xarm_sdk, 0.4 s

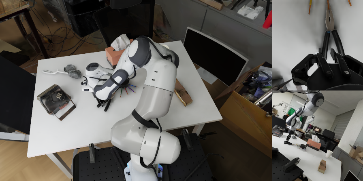R 474 230 20, -1 0 -100, -74 -67 1, 36. Camera -303 51 1146, 61 -4 -79, -7 -100 0
arm.set_servo_cartesian([473.8, 229.6, 20.0, 179.7, 0.3, -47.6])
arm.set_gripper_position(348)

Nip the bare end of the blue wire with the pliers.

arm.set_servo_cartesian([475.1, 230.5, 18.8, 179.7, 0.2, -47.9])
arm.set_gripper_position(355)
